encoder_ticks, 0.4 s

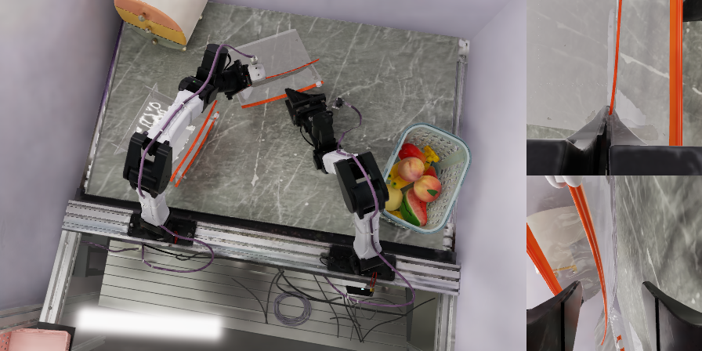R joints 29 124 54 55 1 91, 464 -14 66, 86 45 -25, -22 -11 -97, 56. L joints -14 110 82 -19 28 41, 465 123 118, 47 -62 -63, -86 -47 -18, 2. Camera -52 -11 1371, 19 3 -98, 17 -99 0
2374,3460,2666,2678,2055,3081,56,1885,3294,2982,1832,2370,2510,2

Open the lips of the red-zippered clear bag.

2372,3483,2721,2644,2052,3079,55,1885,3294,2982,1833,2369,2510,0
